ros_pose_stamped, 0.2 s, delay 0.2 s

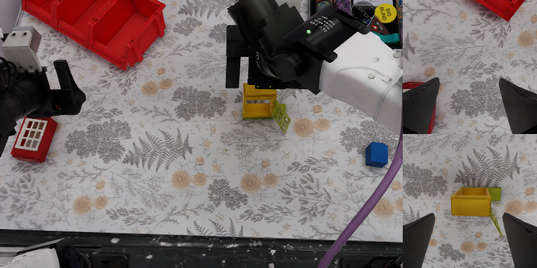R 341 -62 151, 56 7 -82, 0 -100 -8, 90. L 336 340 116, 75 -11 -66, -6 -99 9, 83. Camera 7 -2 705, 37 8 -92, 2 -100 -8
right_pose: {position: {x: 0.3414, y: -0.0620, z: 0.1514}, orientation: {x: -0.955, y: 0.009, z: -0.294, w: 0.038}}
right_gripper: {position: 0.0904}
left_pose: {position: {x: 0.3364, y: 0.3397, z: 0.1160}, orientation: {x: 0.910, y: -0.010, z: 0.411, w: 0.055}}
left_gripper: {position: 0.0834}

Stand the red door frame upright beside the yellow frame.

right_pose: {position: {x: 0.3332, y: -0.0622, z: 0.1813}, orientation: {x: -0.953, y: -0.016, z: -0.299, w: 0.048}}
right_gripper: {position: 0.0909}
left_pose: {position: {x: 0.3030, y: 0.3758, z: 0.1083}, orientation: {x: 0.891, y: -0.048, z: 0.452, w: 0.008}}
left_gripper: {position: 0.0833}
